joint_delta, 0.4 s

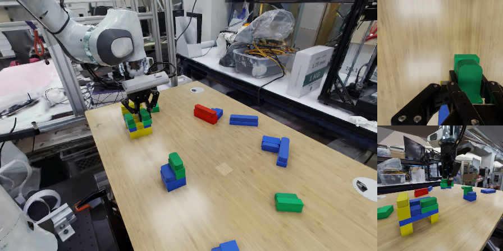R joints 10 -1 19 -143 1 146 -59, 412 232 144, 2 2 -100, -100 6 -1, 31. Camera 224 -384 508, 44 71 -56, 83 -55 -5

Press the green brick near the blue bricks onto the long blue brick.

R546619512625425471639469
